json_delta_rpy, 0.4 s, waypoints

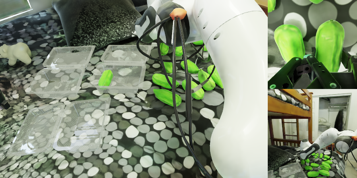R 812 231 43, 38 -6 -93, 13 99 -1, 47. Camera -250 176 724, 72 16 -67, 13 -99 -10

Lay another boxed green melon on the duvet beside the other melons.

{"arm": {"position": {"x": 5.7, "y": -4.0, "z": -7.1}, "rotation": {"roll": 0.3, "pitch": -0.2, "yaw": -0.3}, "grip": 0.08}}
